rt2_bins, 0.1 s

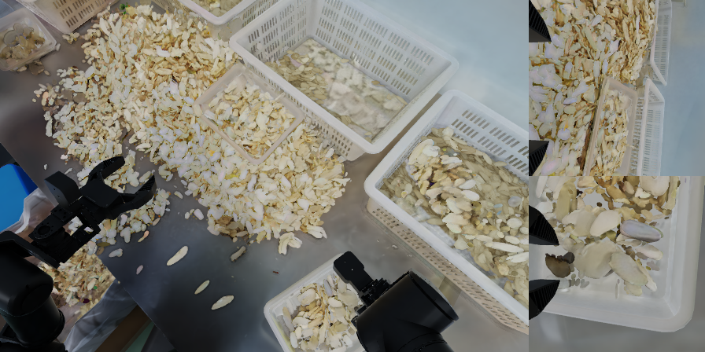R 365 -398 46, -8 -12 -99, 85 -53 0, 37. L 471 227 186, 95 -14 -29, -14 -99 2, 94. Camera 312 -155 815, 36 15 -92, 38 -93 0

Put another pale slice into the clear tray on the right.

0 124 137 140 128 130 127 141 128 128 128 128 128 128 0
